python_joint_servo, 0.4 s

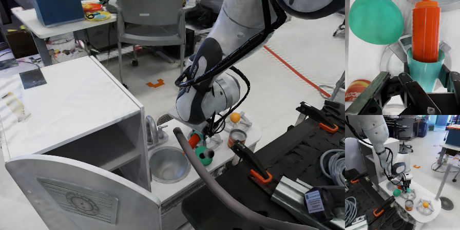R joints 18 75 -13 -90 17 165 70, 609 27 48, 5 -12 -99, 95 31 1, 45. Camera 124 463 685, 65 -41 -64, -54 -84 0
arm.servo_j([0.319, 1.316, -0.226, -1.564, 0.301, 2.876, 1.226])
arm.gripper.move(0.045)

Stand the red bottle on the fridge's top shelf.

arm.servo_j([-0.109, 1.258, 0.085, -1.518, 0.341, 2.692, 0.924])
arm.gripper.move(0.005)
